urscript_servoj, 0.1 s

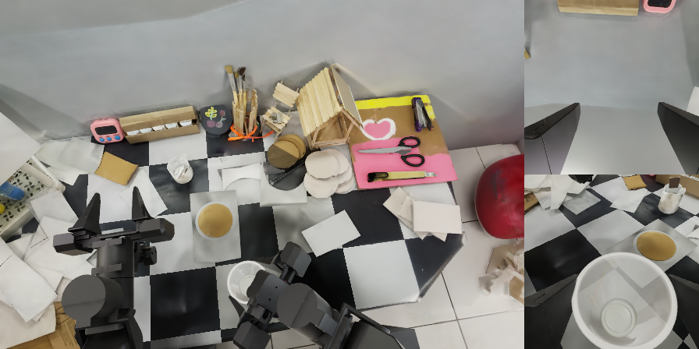R joints 51 62 25 3 0 0, 201 26 102, 51 65 -56, 79 -62 0, 73. L joints 1 75 15 60 1 175, 367 236 182, 100 1 0, -1 100 -9, 66. Camera 149 4 750, 37 -5 -93, -13 -99 0
servoj([0.8983, 1.0814, 0.4308, 0.0541, -0.0054, 0.0025]) # right
rq_move(37) # right
servoj([0.0149, 1.3039, 0.2655, 1.0388, 0.0091, 3.0523]) # left
rq_move(58) # left

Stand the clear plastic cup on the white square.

servoj([0.8981, 1.1068, 0.4068, 0.0983, -0.0055, 0.0043]) # right
rq_move(42) # right
rq_move(53) # left
